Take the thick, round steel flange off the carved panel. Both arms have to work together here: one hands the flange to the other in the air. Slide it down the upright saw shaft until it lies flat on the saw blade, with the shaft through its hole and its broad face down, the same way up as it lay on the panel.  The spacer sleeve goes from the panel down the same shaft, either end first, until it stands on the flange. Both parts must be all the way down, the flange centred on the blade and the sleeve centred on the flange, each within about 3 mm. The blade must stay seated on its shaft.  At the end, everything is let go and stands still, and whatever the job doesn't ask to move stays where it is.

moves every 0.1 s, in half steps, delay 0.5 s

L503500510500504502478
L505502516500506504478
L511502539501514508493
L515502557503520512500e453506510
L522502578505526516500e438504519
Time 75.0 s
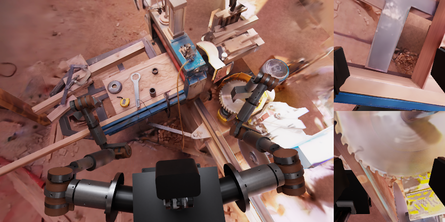C571 R609805371500600498600500509072e592781316 L387806356498596528572482567072e422786288

L522502596504534520500
L524504598511538515500
L526502600521540510500
L523504584526536498500e444510493
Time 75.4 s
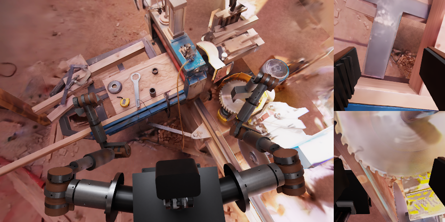C571 R609805371500600498600500509072e592781316 L389805365495595530580485559051e418785291

L518508568529532488500e439518481
L516510553531530485500
L510508545532528483500
L509510531524522482500
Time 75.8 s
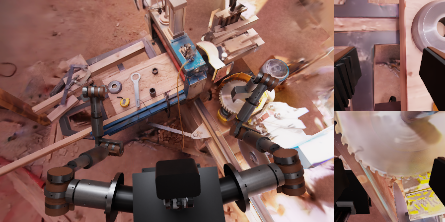C571 R609805371500600498600500509072e592781316 L395805388494591542594491532051e408785294

L508510525519516486500
L505508516513512491500
L501508506507506493500
L500504502
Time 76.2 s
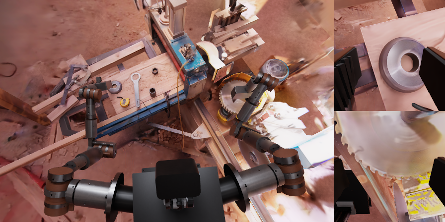C571 R609805371500600498600500509072e592781316 L400804402516576562597477503051e399787291

L500504498
L500504498
L500504496
L498504496
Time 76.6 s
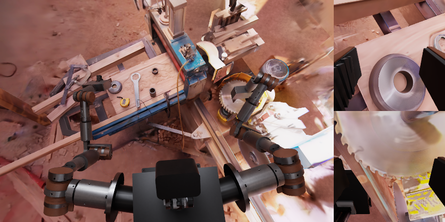C571 R609805371500600498600500509072e592781316 L401805407528568568595470491051e394789288

hold
hold
hold
L500514498
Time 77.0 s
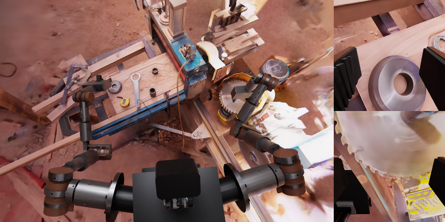C571 R609805371500600498600500509072e592781316 L401806407528567568595469491051e393789287

L502528496
L503534492
L503532492
L502530496
L500528498
L500522498
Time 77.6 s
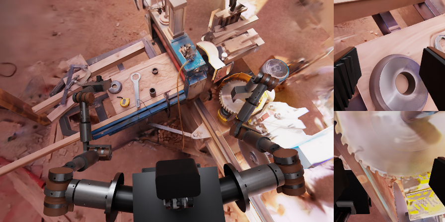C571 R609805371500600498600500509072e592781316 L401808406528567569595469491051e393790286

L500516500
L500510500
L500506498
L500502500500502500460
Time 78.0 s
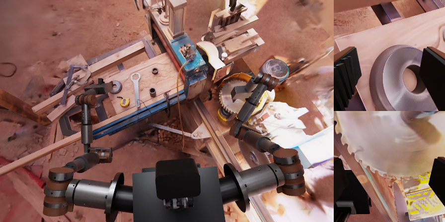C571 R609805371500600498600500509072e592781316 L401815406528567569595469491051e394791283

L500500500500500500460
L500500500500500500463
L500500500500500500463
L500498500500500500463
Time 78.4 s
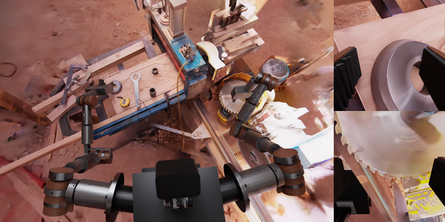C571 R609805371500600498600500509072e592781316 L401817405528567568595469491051e394792282

hold
hold
hold
hold
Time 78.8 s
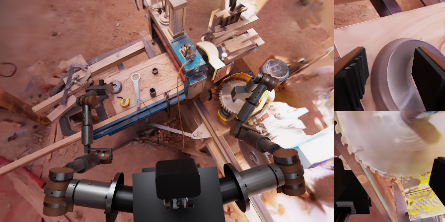C571 R609805371500600498600500509072e592781316 L401817405529567568595469490037e394792282

R490502497502498498500 L500496500
R482502495504496494500 L500492502
R459506491511490489500 L500482502
R441510485517484483500e441520437 L502470502
R418514477520480480500e437526412 L503456506
R398516473524476476500 L503446508
R392518469526472474500 L522442506502508500490
R390518467526472472500 L538440501502518500490
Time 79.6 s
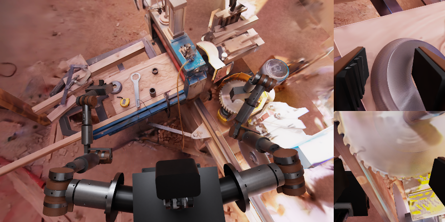C571 R606804371504600502599496512072e589783312 L401817405529568567595470490037e394792283

R392516469526472472500e534530429 L558448497500528498490
R390514469528470472500e554528454 L573456492500534498490
R400508472530466472500 L579466489500536500490
R400504470528466476500 L581474487500538500490
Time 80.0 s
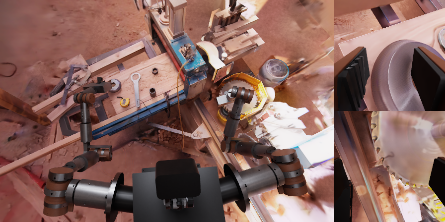C571 R585807367521594525593472526072e580789293 L403807405530568566595470488036e393789287

R406500472528468478500e529508488 L580478479500536498490
R408494472530464478500e534506507 L579480472500532500490
R414492475532462479500 L577484466500528500490
R418490475530464480500 L575484464500524498490
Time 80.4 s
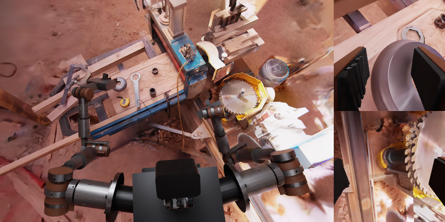C571 R562809361531580551577447535072e584794279 L418798403546568557588470465036e391785294

R420486475528464482500 L576488458500522498490
R424484476527464484500e520500520 L574490454500520500490
R428482476529462484500e526500528 L570492450500518500490
R430478478529460484500 L569492447500516498490e537510487
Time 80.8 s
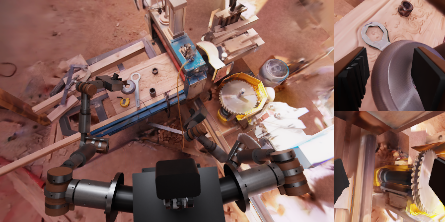C571 R541808355526561575557428539072e588795275 L435794397559569543577470443036e391783298

R430478476527460486500 L569496446500516500490e537512485
R432476478527462486500 L569496446500514500490
R436476477527462484500 L564494449498512498490
R436478477527462486500 L560496451498512498490
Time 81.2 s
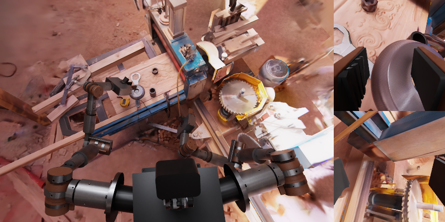C571 R525805349509540591537414534072e592796277 L451792387565568533566470431036e396783297

R436478479527462486500 L552496458500510500490
R438478479527462486500 L543496463500508500490e496504498
R449480482523470488500 L535496471500508500490e486502501
R459484487519476490500 L526500476500506500490
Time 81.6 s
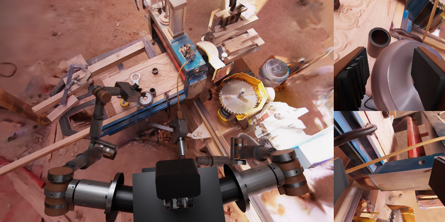C571 R509800344483520596518404523072e598795283 L465791376568568526558470425036e403786295

R471490492512482495500 L517500485
R484494495506490497500 L511500491498502500490
R494498498 L506498497e485496509
Le483498507
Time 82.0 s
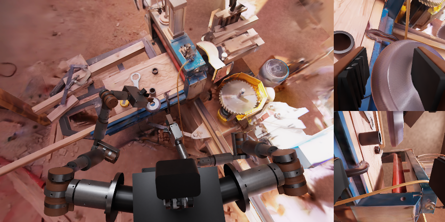C571 R497796340461506592505401509072e601794290 L474790368570568521553470421036e405787293

hold
hold
hold
hold
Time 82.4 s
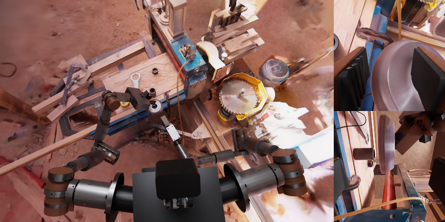C571 R491794338450500587500400501072e603792294 L478790366571568519551470420036e405787293

hold
R496500506502500502471
R491500513502500502471
R480502526502500500491
R471502538504500502500
R472498544
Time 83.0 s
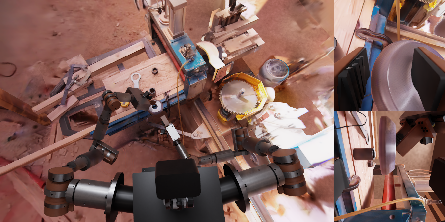C571 R492794338450500587500400500072e602792295 L478790365570568519551470420036e403787293

R472496544
R481496533
R490498519
R495500508502500500460
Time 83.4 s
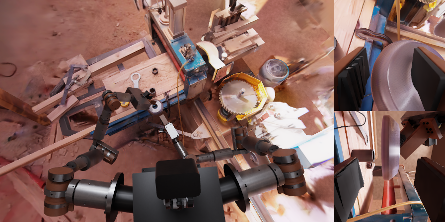C571 R488795343450498587501400499045e600791297 L478790365570568519551470420036e403787293

R498500502502500500460
R500498500500500500476
R500500500500500500478
R500500500500500500478
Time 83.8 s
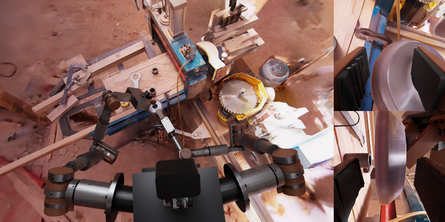C571 R484794350450497587501400498045e597789299 L478790365570568519551470420036e403787293

R500500500500500500478
hold
hold
hold
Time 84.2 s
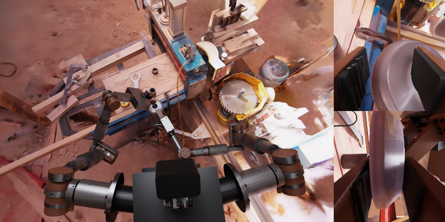C571 R483794351450497587502400497023e596789300 L478791365570568519551470420036e403787293

hold
L500500500500500500515
L500500500500500500515
L500498500500500500509
R500496500
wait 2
L500490500
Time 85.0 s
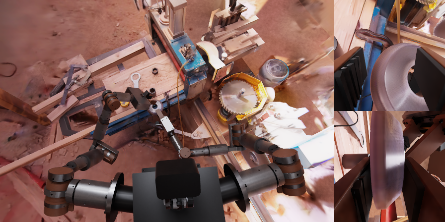C571 R484795351450498587501400498022e596789300 L478790366571568519551469420046e403787293

L500480500
R510498499500504500490 L486464503
R520498500500510500490 L473452506
R540498497500518500490 L438468517e454484522
R561496493500526500490 L406486524e433488512
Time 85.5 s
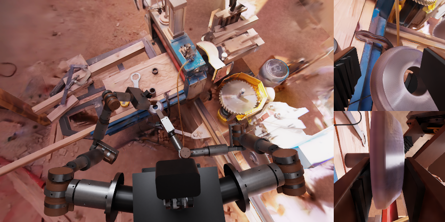C571 R484796351450498587501400498022e596789299 L478789366571568519551469420051e403786295

R585496491498536500490 L389502527
R601496488498542502490 L390510525
R605496487500544500490 L390518523
R607496489500546500490 L392522521
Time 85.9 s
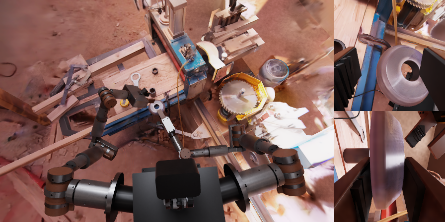C571 R489795351457497590501400497022e596790296 L472781367572567519550469420051e399783298

R609496495498546502490 L388528519
R610498501498546500490 L390532517e453496484
R609498511500544500490 L394536515e461496485
R609498519500542500490 L396534515
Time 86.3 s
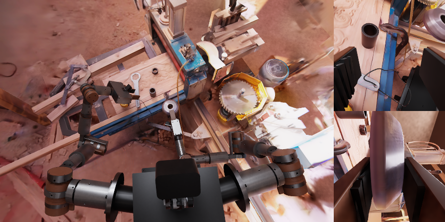C571 R507793349483497598500400497022e596793288 L451782371571567519551469419051e387782299

R606498527500542500490 L413530513
R606498533500542500490 L431526508
R603498539500540498490 L453516506
R603500545500540498490 L472510504
